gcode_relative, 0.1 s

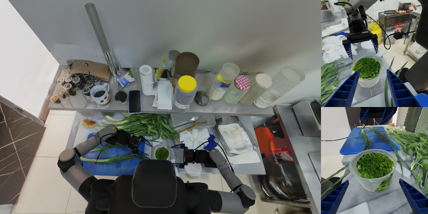R 245 -131 76, 8 95 -30, 100 -8 -1, 101. L 259 27 157, -34 -88 -33, -93 36 0, 54. Camera 43 -39 1222, 45 0 -89, 2 -100 1

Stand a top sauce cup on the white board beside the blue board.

T1 G91 G1 X0.0 Y-0.8 Z1.0 A0.0 B0.0 C0.0 S102.2
T2 G91 G1 X0.0 Y0.0 Z0.0 A0.0 B0.0 C0.0 S53.6
